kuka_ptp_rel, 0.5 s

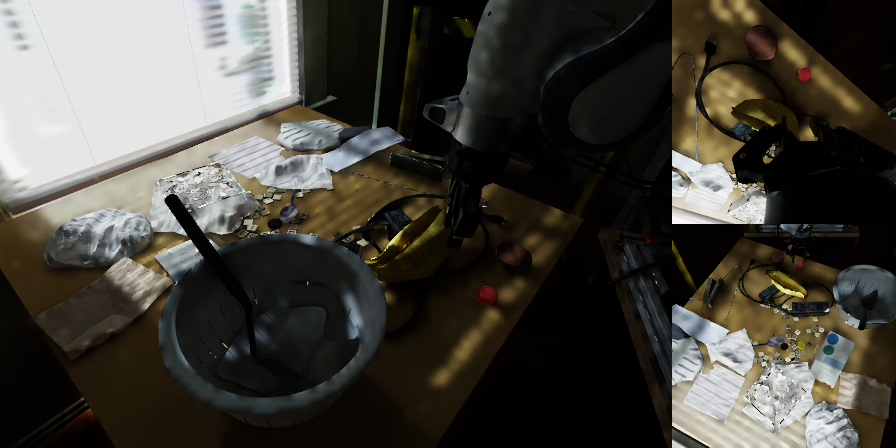R joints 5 -1 -11 -155 -2 156 -11, 412 -38 122, 3 -1 -100, -15 99 -1, 46. Camera 466 484 534, 20 -74 -64, -96 -28 2

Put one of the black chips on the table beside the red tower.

PTP_REL {A1 -0.39, A2 7.78, A3 0.23, A4 11.22, A5 2.81, A6 -3.53, A7 -8.49}
GRIP(45.9)
